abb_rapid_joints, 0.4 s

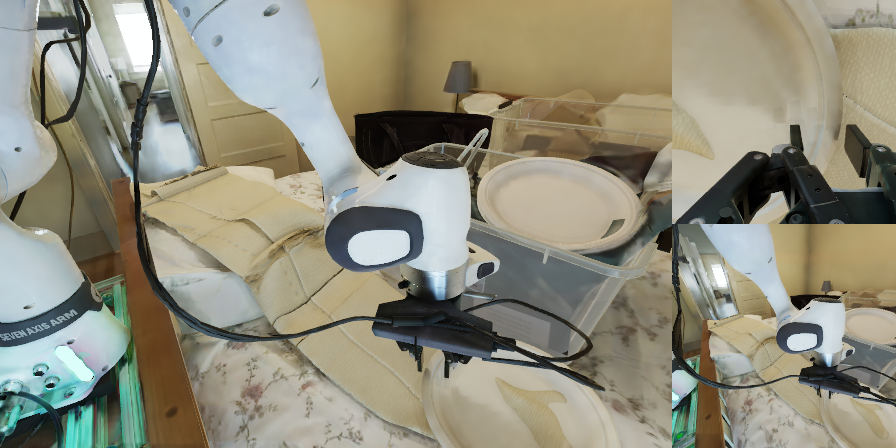R joints -28 34 -6 -122 -3 161 -65, 488 -338 86, 5 -11 -99, -58 81 -12, 37. Camera 187 -546 560, 45 73 -52, 84 -54 -4
MoveAbsJ [-28.2,33.9,-5.7,-122.3,-3.3,160.5,-64.6], vmax, fine, tool0;
g_MoveTo 37.2;

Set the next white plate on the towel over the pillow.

MoveAbsJ [-27.4,26.5,-5.9,-124.1,-4.0,154.9,-63.9], vmax, fine, tool0;
g_MoveTo 36.8;
